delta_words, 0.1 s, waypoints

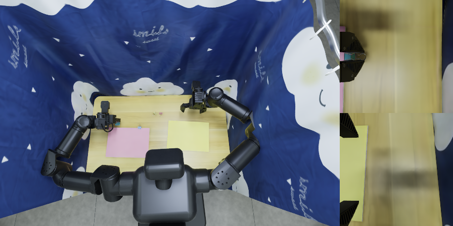R 129 1150 360, -10 99 -6, 99 10 -4, 108. L -393 1208 318, 0 98 20, 100 0 0, 13. Camera 1273, -1 96 29, 100 1 0

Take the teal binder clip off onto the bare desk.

R left 1 down 1 tipaway 0 L left 1 up 3 away 1 tipaway 1 close 13
